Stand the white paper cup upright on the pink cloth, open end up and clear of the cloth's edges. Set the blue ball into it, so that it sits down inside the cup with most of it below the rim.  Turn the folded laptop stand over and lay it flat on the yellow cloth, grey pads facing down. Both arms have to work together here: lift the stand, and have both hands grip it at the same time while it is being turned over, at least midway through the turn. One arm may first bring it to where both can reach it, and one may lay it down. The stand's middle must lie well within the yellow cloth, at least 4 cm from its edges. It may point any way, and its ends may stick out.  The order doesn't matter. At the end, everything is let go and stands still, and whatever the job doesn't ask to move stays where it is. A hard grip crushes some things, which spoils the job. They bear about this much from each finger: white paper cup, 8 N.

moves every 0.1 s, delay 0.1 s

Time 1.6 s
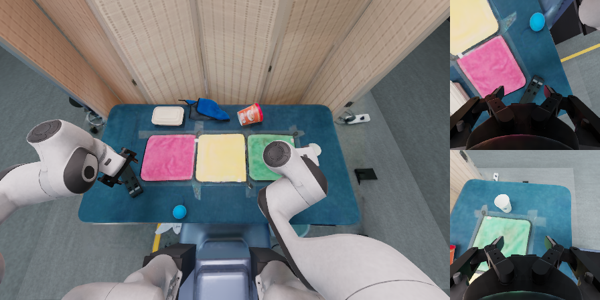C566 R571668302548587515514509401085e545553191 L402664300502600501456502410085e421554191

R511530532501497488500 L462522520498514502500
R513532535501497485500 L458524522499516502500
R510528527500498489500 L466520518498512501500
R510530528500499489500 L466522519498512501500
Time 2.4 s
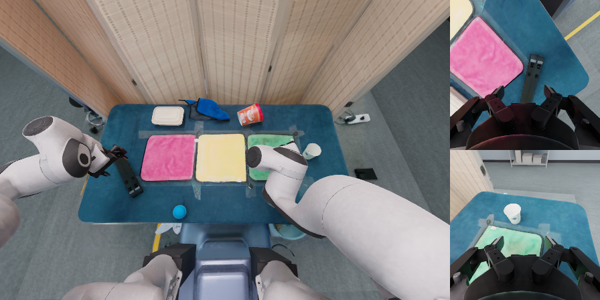C566 R579682316569570520523506403085e553556220 L380674310500600501434500425085e419554213

R507527527501498488500 L471521519499510500500
R507524527501498487500 L472519518499510499500
R506523524501499489500 L473518516499509500500
R505519520501499492500 L478515512499507499500
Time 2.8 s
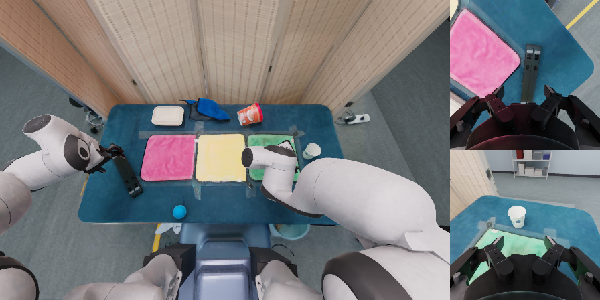C566 R582688322576561522526503403085e557561231 L372678314500600500426500432085e419556222

R505516517501499493500 L482513511500506499500
R506513515502499493500 L485512509500505499500
R506511513502499494500 L486510508500505499500
R504511512502499494500 L487510507500504499500
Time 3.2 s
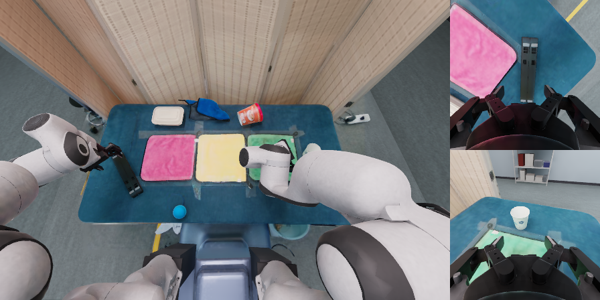C566 R583692326579557522527501404085e558565238 L368681317499600500423500437085e418557228

R504511512501499494500 L488510507500504499500
R504511512501499494500 L488510507500504499500
R504511512501499494500 L488510507500504499500
R503510510502500496500 L490509506
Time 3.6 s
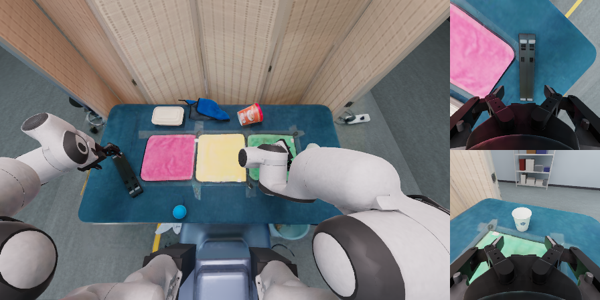C566 R585693327581553523527500404085e558567242 L365682318499600500420500440085e418558230

R502508508502500497500 L493508505
R502507506502500497500 L495507504
R502505506501499497500 L497507504
R501504505 L497506504
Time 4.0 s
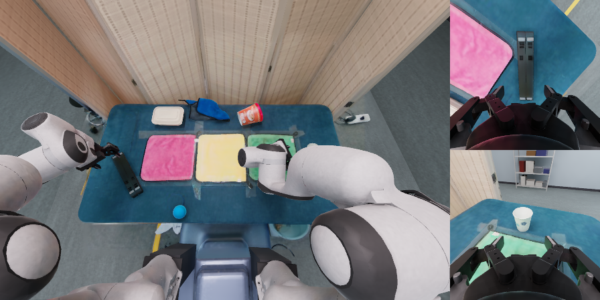C566 R585694328582552523527500404085e558569244 L364682318499600500420499441085e418559232

R501504505 L498506503
R500505504 L497506503
R500504503 L498505502
R500503502 L499503501
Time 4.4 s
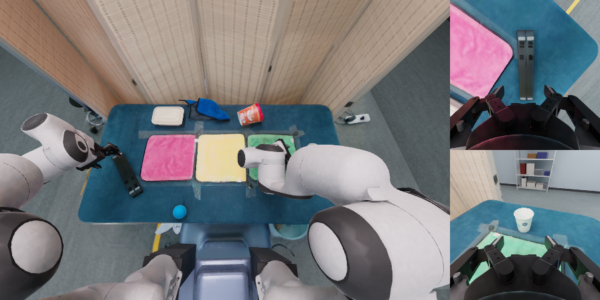C566 R585695329583550524528500404085e558569245 L363684319500600500419500441085e417559233

hold
hold
R501498499 L501498500
R500498499 L501498500
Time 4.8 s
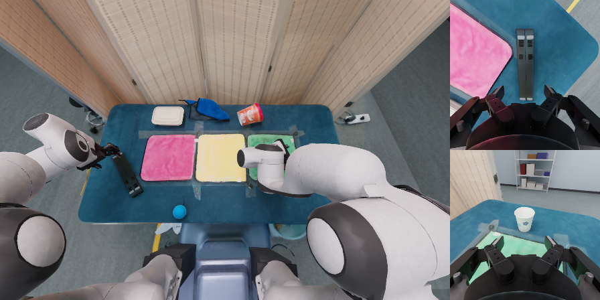C566 R585696330583550524528500404085e558570246 L363684319500600500419500441085e417560234

R500498499 L502498500
R500498499 L502498499
R500498499 L501498499
R500498499 L501498499
R500498499 L501498499
R500498499 L501498499
R500498499 L501498499
R500498499 L501498499
R500498499 L501498499
R500498499 L501498499
R500498499 L501499499
R500498499 L501499499
R500498499 L501500498
R500499498 L501500498
L501500498
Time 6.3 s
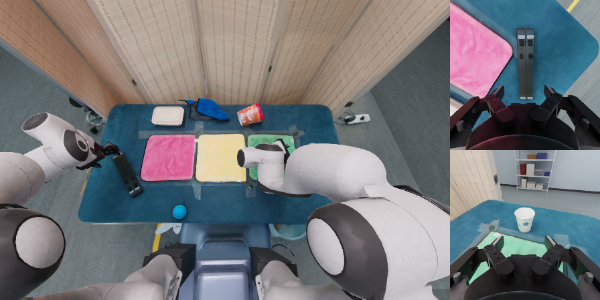C566 R585696330583550524528500404085e558570246 L363684320500600500419500441085e417560234

R500500498 L502500498
R500500498 L502501498
L502501498
L501501498
L501500498
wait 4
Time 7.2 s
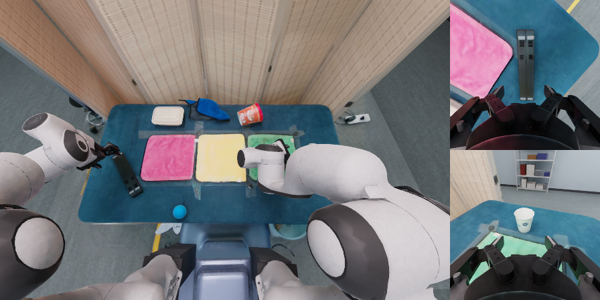C566 R585695330583550524528500404085e558570245 L363684319500600500419500441085e417560234

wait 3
R504503501
R508505503
R518511506
R527517509
R536524513
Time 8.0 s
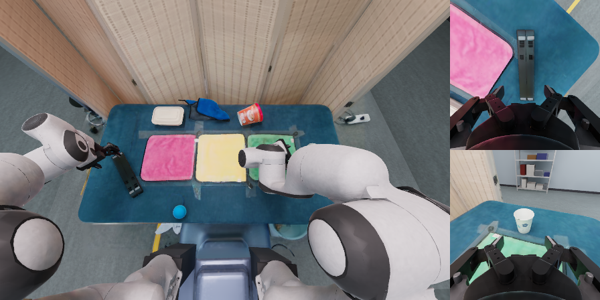C566 R587695330583550524528500404085e559570246 L363684319501600500419501441085e417560234

R541530515
R532530515
R532533518
R532534521
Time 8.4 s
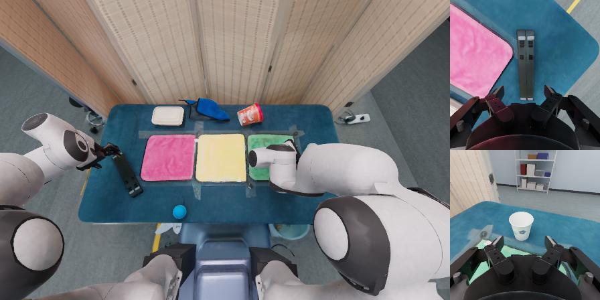C566 R598699331583550524528499404085e563572247 L363684319501600500419501441085e417560234

R533534522
R532534520
R525529517
R521527516
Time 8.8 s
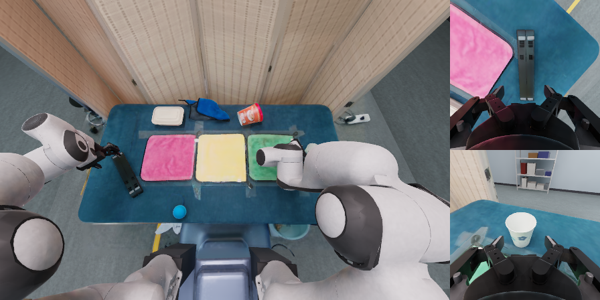C566 R607705334583550524529498404085e567576251 L363684319501600500419501441085e417560234

R517524515
R515522515
R512519513
R512518512
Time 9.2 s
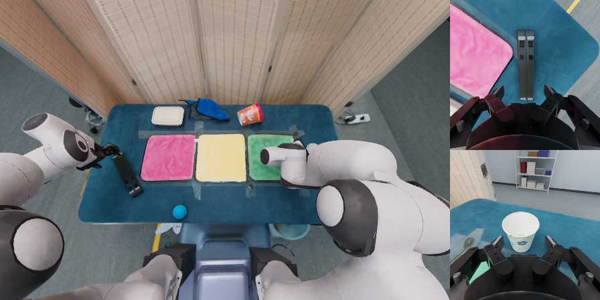C566 R612708336583550524528498404085e569579254 L363684319501600500419501441085e417560234

R511518511
R511518511
R511518511
R511518511
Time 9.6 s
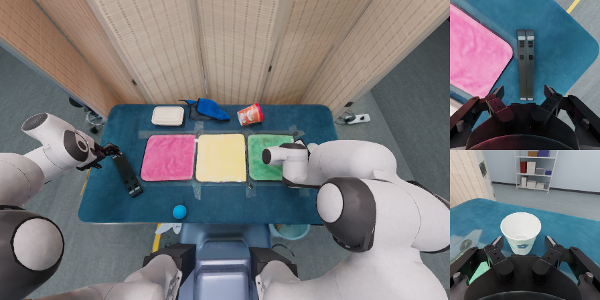C566 R614709337583550524528498404085e570581255 L363684319501600500419501441085e417560234

R511518511
R509517510
R507516509
R505515509
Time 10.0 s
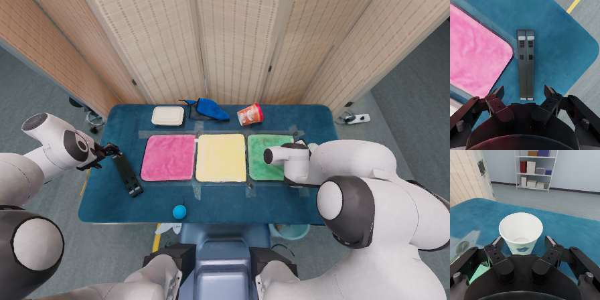C566 R616711337583550523528498404085e571582255 L363684319501600500419501441085e417560234

R504514508
R504512507
R503509505
R501505503
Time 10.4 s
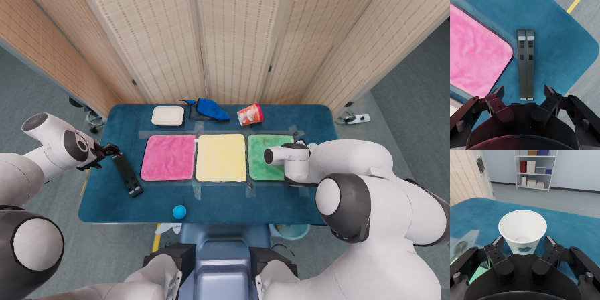C566 R617714339583550524528499404085e572584257 L363684319501600500419501441085e417560234

hold
R499497501
R499496500
R499496499
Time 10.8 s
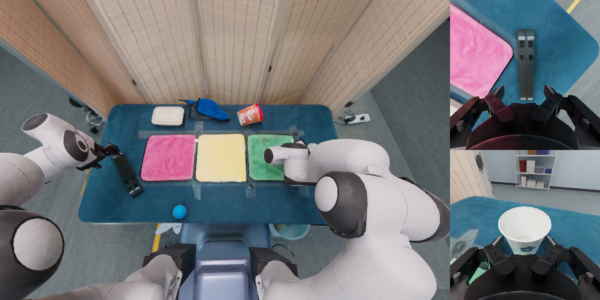C566 R618715340583550524528500404085e572586258 L363684319501600500419501441085e417560234

R499496498
R499496498
R499496498
R499496498
R499496498
R499496498
R500497498
R500498497
R500499497
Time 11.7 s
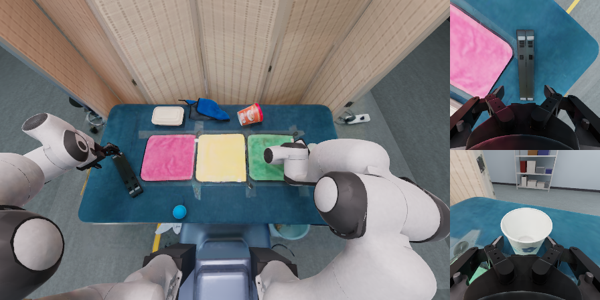C566 R617715340583550524528500404085e572586258 L363684319500600500419500441085e417560234

R500499497
hold
hold
hold
